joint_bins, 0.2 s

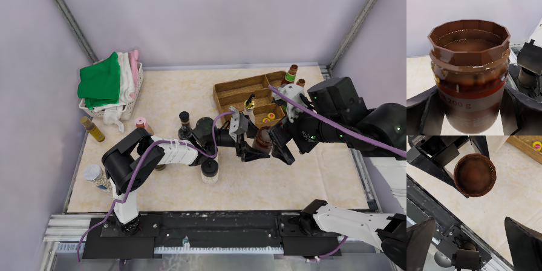R joints 36 63 92 -81 -4 -6, 169 -176 319, 43 42 -80, 68 -73 -1, 86. L joints -51 110 55 69 48 -11, 209 -153 216, -17 -97 16, -99 17 2, 61. Camera -110 22 860, 49 3 -87, 0 -100 -4

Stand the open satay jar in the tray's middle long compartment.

128 128 128 128 128 128 251 128 128 128 128 128 128 134
